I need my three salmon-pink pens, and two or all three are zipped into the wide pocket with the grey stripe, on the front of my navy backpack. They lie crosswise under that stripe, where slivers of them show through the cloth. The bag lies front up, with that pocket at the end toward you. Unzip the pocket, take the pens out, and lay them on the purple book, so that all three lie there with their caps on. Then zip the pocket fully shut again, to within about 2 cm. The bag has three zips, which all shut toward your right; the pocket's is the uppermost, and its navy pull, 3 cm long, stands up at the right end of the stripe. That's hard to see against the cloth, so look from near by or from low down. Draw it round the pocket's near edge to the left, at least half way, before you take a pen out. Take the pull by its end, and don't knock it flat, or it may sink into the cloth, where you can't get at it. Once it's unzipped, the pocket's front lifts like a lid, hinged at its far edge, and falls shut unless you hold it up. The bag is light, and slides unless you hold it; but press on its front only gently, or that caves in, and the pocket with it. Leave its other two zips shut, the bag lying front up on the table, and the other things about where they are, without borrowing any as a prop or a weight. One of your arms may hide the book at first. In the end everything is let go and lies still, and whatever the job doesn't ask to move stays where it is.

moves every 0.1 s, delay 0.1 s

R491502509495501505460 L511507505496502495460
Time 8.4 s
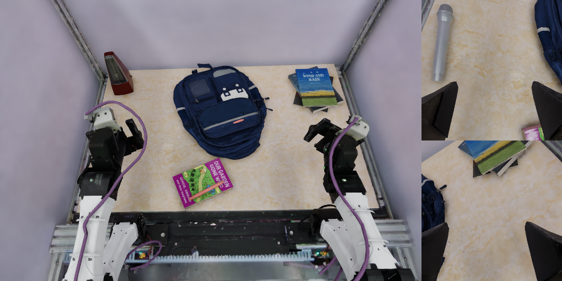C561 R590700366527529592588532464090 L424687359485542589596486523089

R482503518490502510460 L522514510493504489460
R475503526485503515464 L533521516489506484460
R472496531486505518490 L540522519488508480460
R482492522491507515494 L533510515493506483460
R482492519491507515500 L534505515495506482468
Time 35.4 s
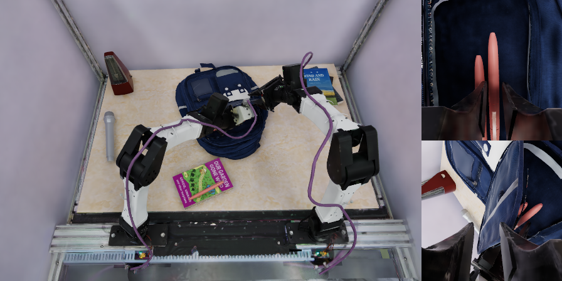C561 R532704407453566559541575448030 L514728394561567544531531410018

hold
L500501500500500500482
L499502500500500500482
L499502499499500500488
L499502499499500500489
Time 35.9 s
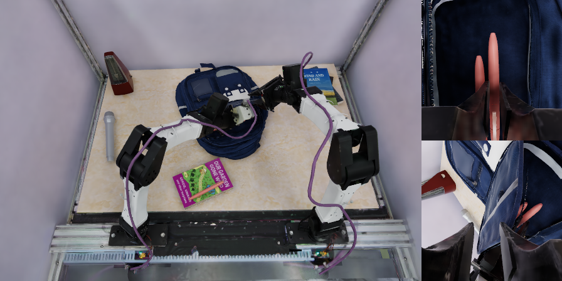C561 R532704407453566559541575448030 L515728394561566544531531410012

L499502499499500501489
L499502499
L499502499
L499502499
L499502499
L499502499
hold
L499502499
L499502499
L499501499
L499501499
L499501499
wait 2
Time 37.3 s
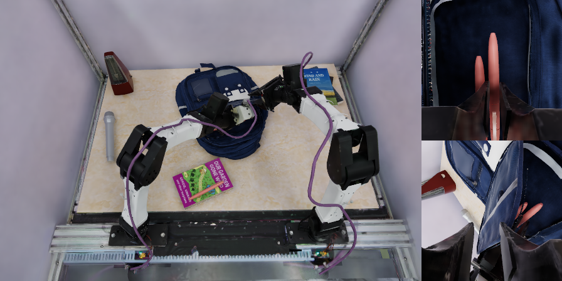C561 R532704407453566559541575448030 L514728394560567543531531410012

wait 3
L501487495
L502474491
L502457485
L502442480
L496440471501499497490
L489445465501499495490
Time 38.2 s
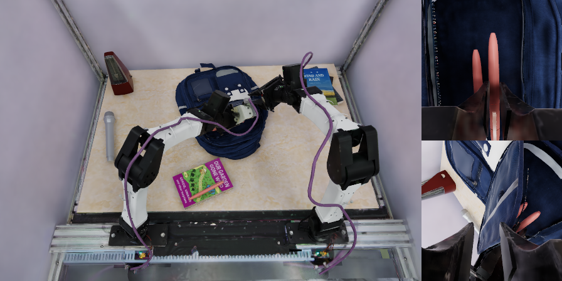C561 R532704407453566559541575448030 L514721390558570541529530409012

L483460464499497495490
L476483460495497496490
L475498458493497497490
L473504455492497497490
L482499466494498496490
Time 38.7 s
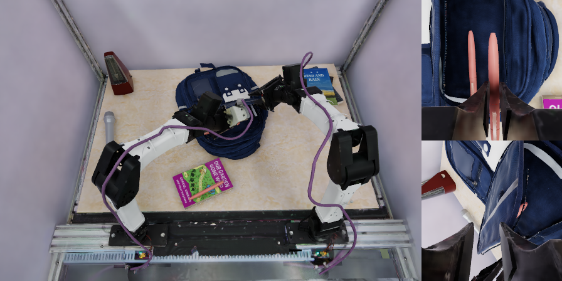C561 R532704407453566559541575448030 L505713377558570541532526409012

L486496467496498494490
L487498465496498492490
L483506457495498491490
L491500467497499491490
L498497470499499487490
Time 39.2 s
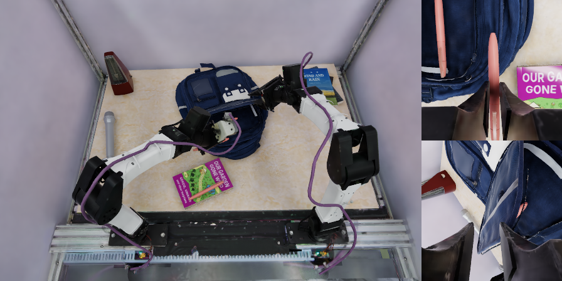C561 R532704407453566559541575448030 L495717363557573537535519408012

L501500469499499485490
L497509460498498484490
L501503470499499487490
L504501473500499485490
L505503474500498484490
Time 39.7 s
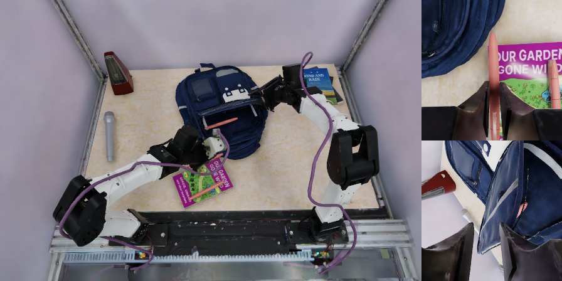C561 R532704407453566559541575448030 L491721352563569537539514409012

L500511466498498484490
L499514469496499489490
L502510479495499493490
L503510486495499496490
L502512487495500498490
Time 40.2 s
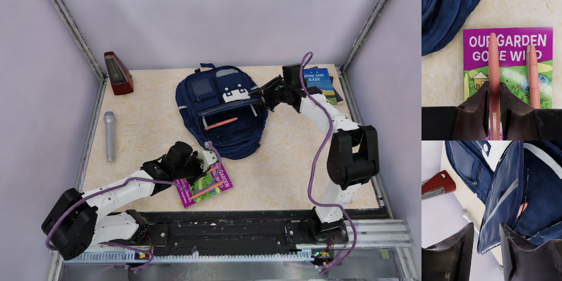C561 R532704407453566559541575448030 L488728342566567535542507409012

L500515487495500499490
L500514489495500500490
L500512490495500499490
L500511491496500499490
L500511490496500500490
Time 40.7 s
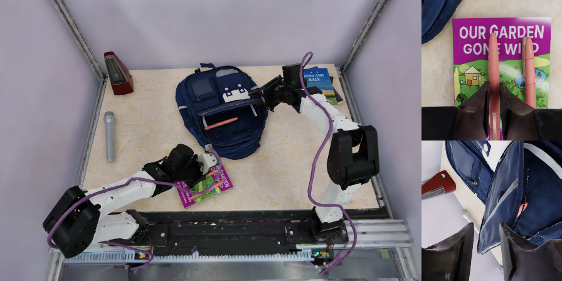C561 R532704407453566559541575448030 L487732340564570533542504409012

L499512490495500500490
L499512490495500500490
L500510491496500500490
L500508491497500499490
L500506492497500498490
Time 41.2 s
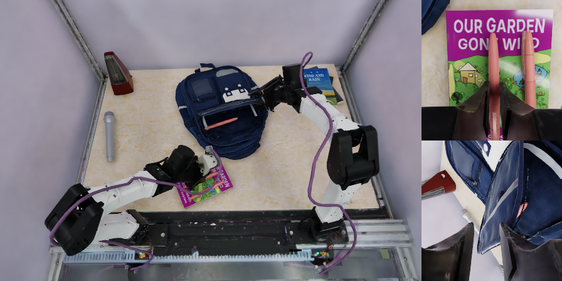C561 R532704407453566559541575448030 L487734339562572531542502409012

L501505492498500498490
L501504493
L502503493
L502502495
L502502495
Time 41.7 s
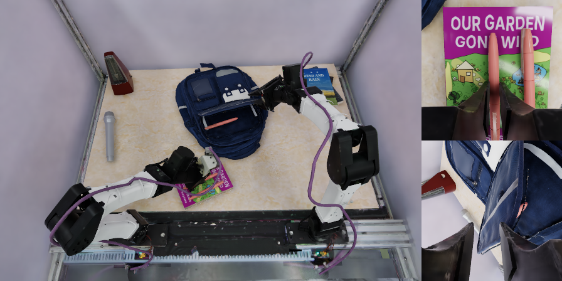C561 R532704407453566559541575448030 L486735338563571531543502410012

L501502495
L500501496
L500501497
L499501497
L499501498
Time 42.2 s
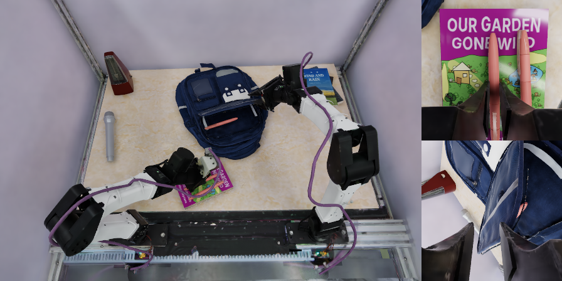C561 R532704407453566559541575448030 L487735338564571530543500409012

L498501499
L498501499
L498501499
L498501499
L498501500
L498501500
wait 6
L499501500499500501514
L499501500499500501508
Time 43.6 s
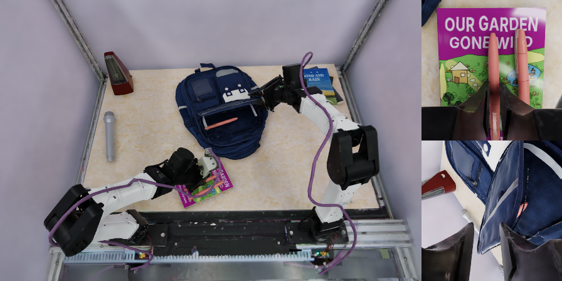C561 R532704407453566559541575448030 L487735337564571530542500409012

L499501500500500501507
L503497504
L504496505
L504496505
L504496505
L504496505
L504496505
L504481505
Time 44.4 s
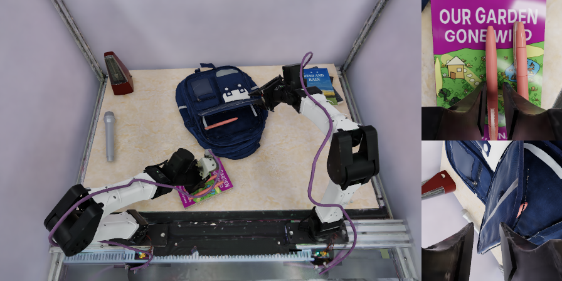C561 R532704407453566559541575448030 L486736336563573528542499409020

L503466504
L507451514505501500500
L509442522507501501500
L509457530509502505500
L507476532509502509500
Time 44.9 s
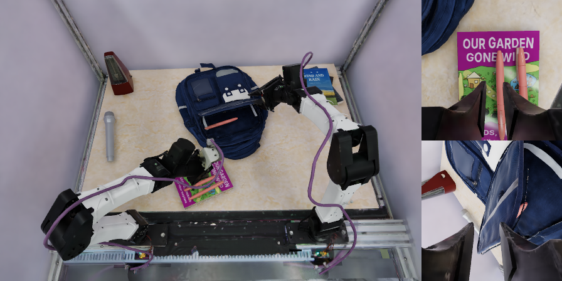C561 R532704407453566559541575448030 L492718343566567534541505409020

L506491534509502511500
L501497526507501510500
L504490530510501507500
L507485535512501506500
L511482543514501506500
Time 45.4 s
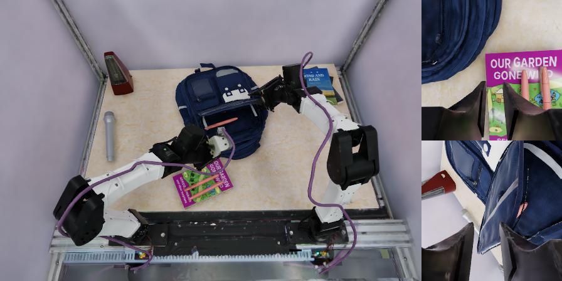C561 R532704407453566559541575448030 L495716354561570538537518409020

L508486535511500505500
L509486536512500504500
L511485539512500503500
L516483548514501502500
L512485540512500501500
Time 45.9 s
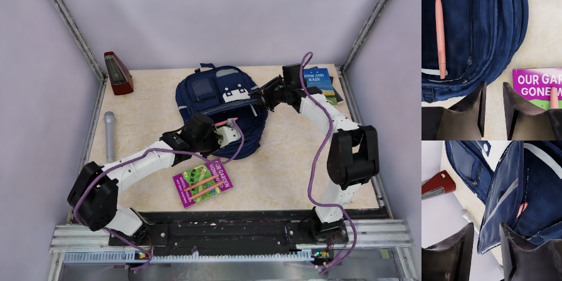C561 R532704407453566559541575448030 L501714367557569544533530410020

L513486540512500501500
L514486540513500500500
L519485548514500500500
L514487540512500499500
L512492540511500499500
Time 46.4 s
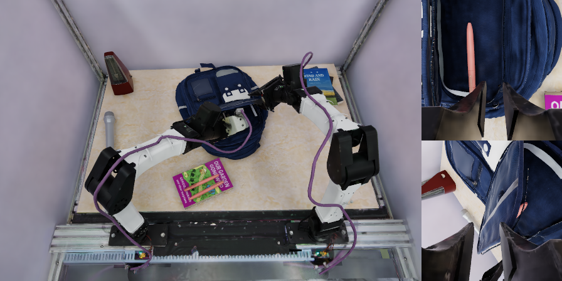C561 R532704407453566559541575448030 L506714380556565550531540414020

L512494540511500498500
L511494538511499497500
L509499535509499496500
L507500529508499496500
L507499528508499495500
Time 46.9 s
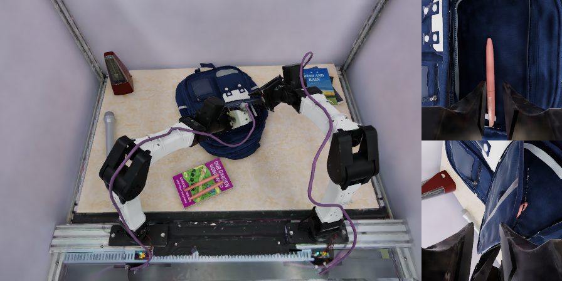C561 R532704407453566559541575448030 L509718390557562555530546416020

L507497525507500495500
L506493519506500496500
L504492513504500497500
L502492510503501497500
L500494508502501498500
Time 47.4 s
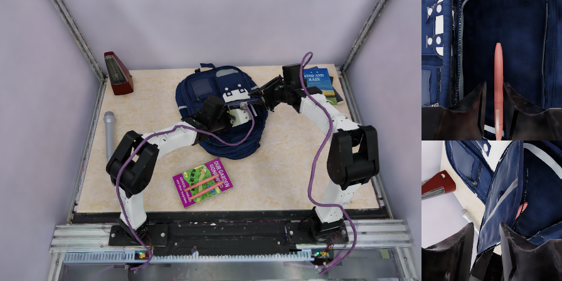C561 R532704407453566559541575448030 L510721395557560557531548418020

L499498508501500499500
L498500507500500500500
L498502506499500500500
L498499505
L499496505
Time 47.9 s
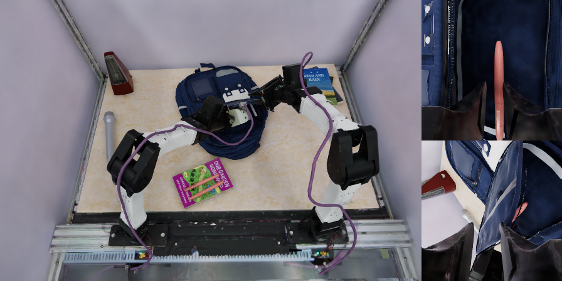C561 R532704407453566559541575448030 L508723396556561556531547417020

L500494504
L501494504
L500495504
L501495504
L500496503
L500498501
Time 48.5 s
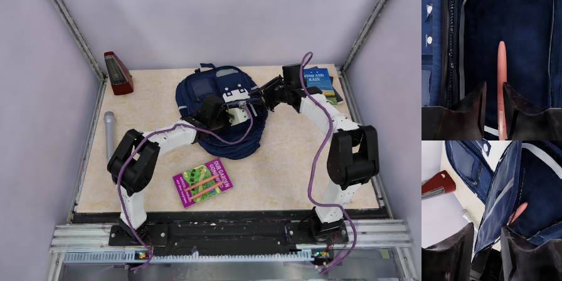C561 R532704407453566559541575448030 L509722397557560556531548418020

hold
hold
hold
hold
hold
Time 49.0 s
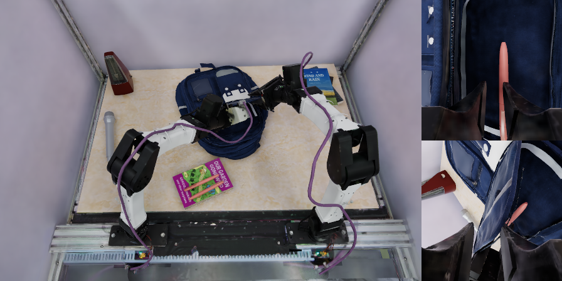C561 R532704407453566559541575448030 L509722397557560556531547418020

hold
L500503500
L500506500499500501500
L500506500
L499508500
L499508500498500501500
L500506500
L500508500
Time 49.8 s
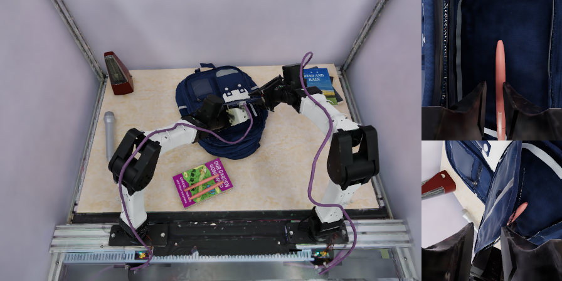C561 R532704407453566559541575448030 L508724397556562555530546417020

L499509500498500501500
L499507500
L499508500
L499508500499500501500
L500507500
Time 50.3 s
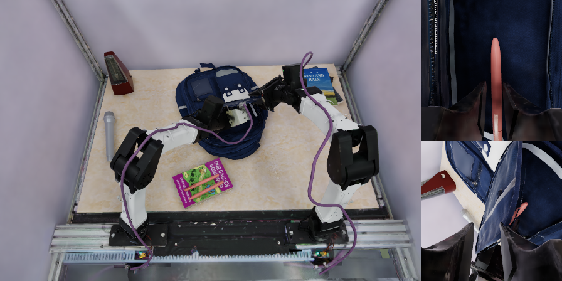C561 R532704407453566559541575448030 L508727396556564554530545416020

L500505500
L500503500
L500503500
L500503500
L500503500
L500503500
L500502500
L500503500
L500503499
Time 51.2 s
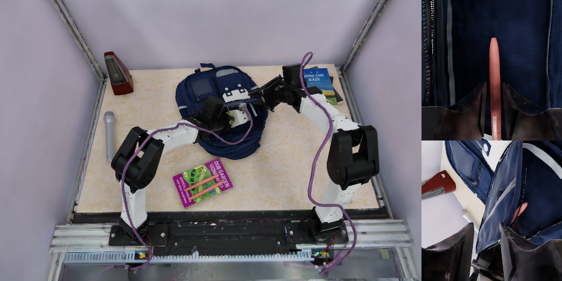C561 R532704407453566559541575448030 L508728397555564554530545416020

L499503499
L499503499
L499503498
L499502498
L499502498
L499502498
L499502498
L499503498
L499502498
L499502498
L499502499
L498502499
L498502499
L499502498
L499502499
L499502499
L499502499499500501480
L499502499499500501480
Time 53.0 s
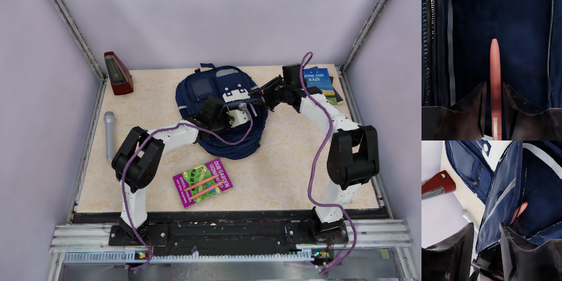C561 R532704407453566559541575448030 L508728397556563554530545416012

L499501499499500501488
L499500499499500501489
L499500499499500501489
L499500499499500501489
L502487493
L504473487
L505457478
L506442471
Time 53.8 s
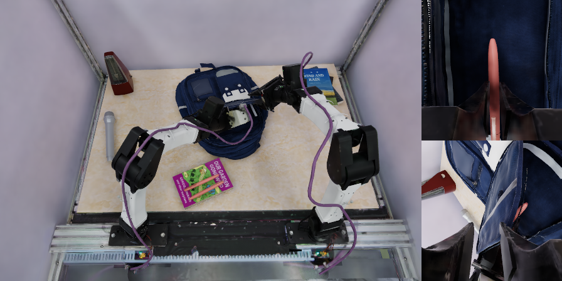C561 R532704407453566559541575448030 L508728394553567552528544414011

L501441465500498496490
L496442466500497492490
L490451467499496490490
L483470464496496491490
L482483460494496492490
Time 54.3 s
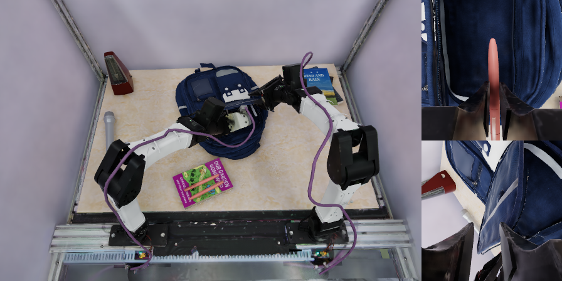C561 R532704407453566559541575448030 L504715380553569549529539413011

L483489458493497491490
L492486468496498491490
L495487471496499487490
L496492471496499483490
L492499466494498481490
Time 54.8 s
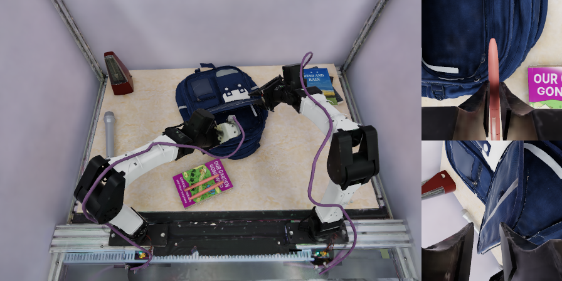C561 R532704407453566559541575448030 L495719365553574542533528410011

L493500469495498477490
L498498476496497474490
L500499480497497473490
L503501485497498479490
L507498491498499485490
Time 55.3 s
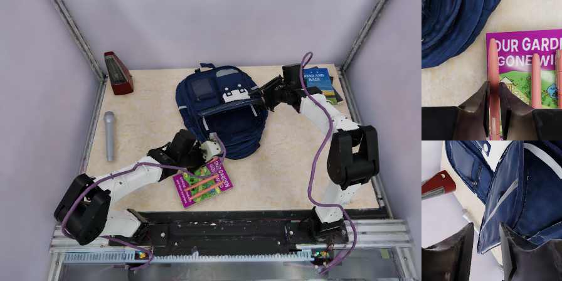C561 R532704407453566559541575448030 L486730349561572534540509409011

L510495497499500489490
L510494500500500491490
L508497500500500493490
L507498501500499494490
L507497503500499495490
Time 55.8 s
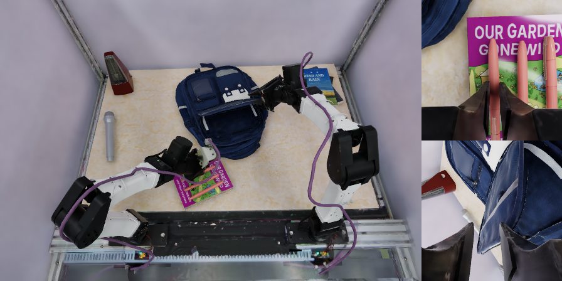C561 R532704407453566559541575448030 L485734346562573530541503409011

L507497503500499495490
L507496503500500495490
L506499502500500496490
L505501501499500496490
L505502501499500497490
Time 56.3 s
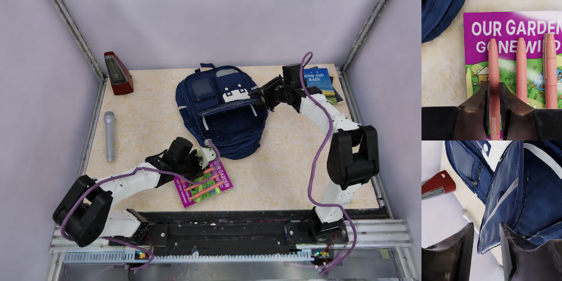C561 R532704407453566559541575448030 L485735345562573529541502409011

L504501500499500497490
L504501500
L503501500
L503501499
L503501499
L503501499
L503501499
L503501499
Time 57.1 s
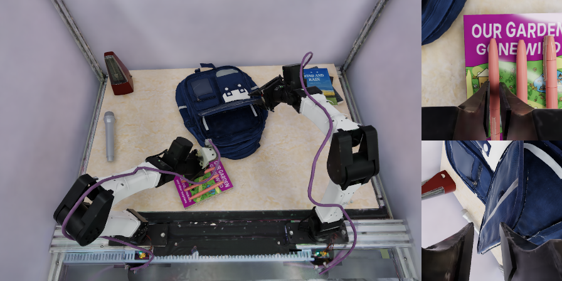C561 R532704407453566559541575448030 L486735346563572529541501409011

L502501499
L502501499
R501507494 L502501499499500498519
R503515487 L502501499499500498519
R503525479 L502501499499500498518
R503530476 L504496501
R502528480 L504496501
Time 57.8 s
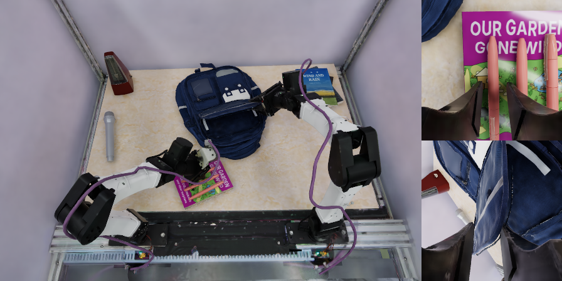C561 R534712401454569556542573445030 L486736345563573528542500409029

R500527485504500501500 L503496501
R499526490505500501500 L502496502
R498524493505500502500 L502496502
R499519495505500502500 L502485503
R500517496504500502500 L501473503
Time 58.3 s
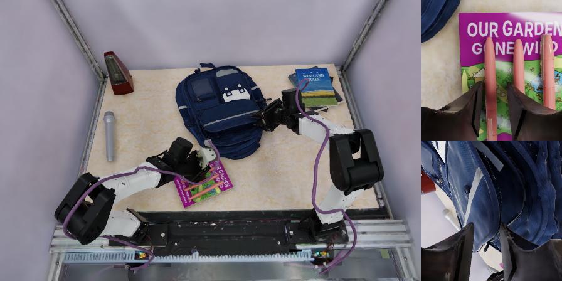C561 R535724394454568557542573446030 L486736345563572527541498409029

R506510491503500501500 L501461503
R512505485 L502450505
R521496487 L503447505
R527484492 L500452503
R535472504503500501500 L501458505500499502500
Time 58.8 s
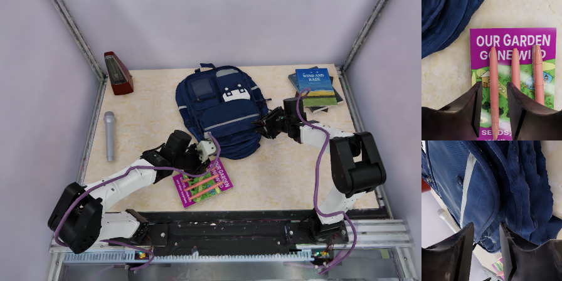C561 R539725391454567559541574447030 L487722347565570529541500409029

R538471507 L502460509
R530477511500493500500 L505465518507493502500
R520480514502488500500 L508471527513488502500
R510490515503480499500 L510482536517484502500
R504504514502475499500 L515483545520482501500
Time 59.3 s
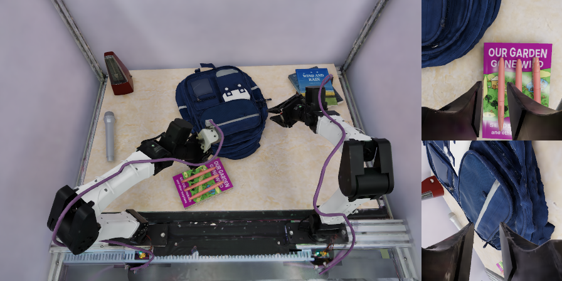C561 R551714398453563562544577454030 L490712351562570536546505411029

R502513515502472498500 L518481556523481499500
R502514515504471498500 L520477560526480498500
R501510516505470498500 L522473562528480497500
R501507517507470499500 L523470562529480496500
R502507516506470499500 L520477555525484495500
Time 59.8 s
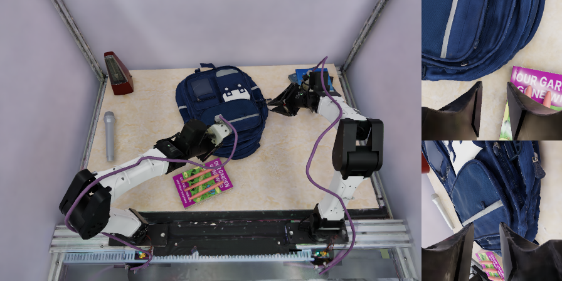C561 R553717409440563550559577475030 L496715366551563559559524423029

R502509514506470499500 L517484548521487495500
R503511512505470499500 L513492538516491495500
R503512511504470500500 L511498530512493495500
R501514506503470500500 L508494522510495496500
R500516501502470500500 L504490516509496497500
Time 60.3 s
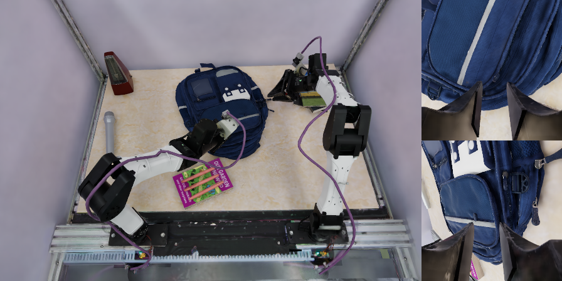C561 R554718422430561537568574506030 L501719377547555569566531431029

R495522491497477502500 L501486511508496498500
R491525484492485504500 L499487510507496498500
R489525479488491505500 L497489509506496499500
R489519483489494505500 L497490508505497500500
R487514488492496505500 L497491506504497500500
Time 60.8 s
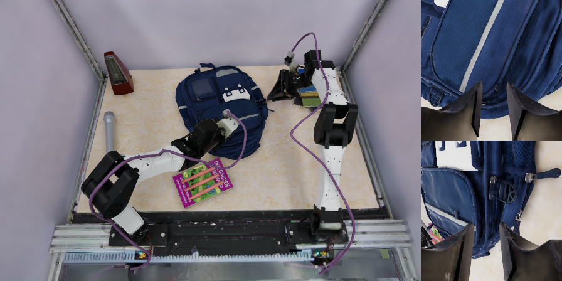C561 R554726422427564524568572516030 L501718378547551572568532434029

R486512488493496506500 L498493504503498500500
R486511488494497506500 L499494503
R487513488493498506500 L500495502
R488515488493498506500 L501496501
R488511491494498505500 L501496500
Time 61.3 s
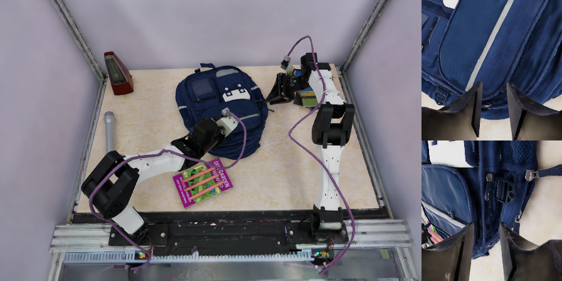C561 R552729421426564520567573514030 L500717380545549574569534436029

R489507493495499505500 L501497500
R490506493495499505500 L501497500
R491506493495499505500 L501497500
R492506492494499505500 L501497500
R493506492494499505500 L501497500
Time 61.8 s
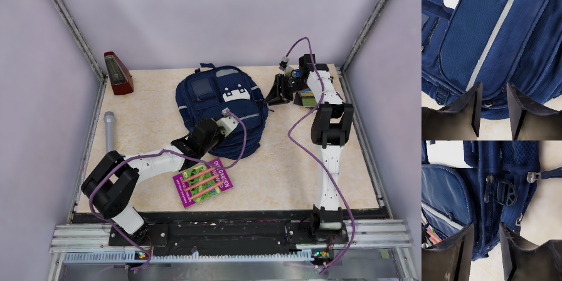C561 R551730421426564520567572516030 L500717380545549574569534436029

R493506492494499505500 L501497500
R493506492494499505500 L501497500
R494506492494500504500 L501497500
R496505493495500503500 L501498500
R498503495497500502500
hold
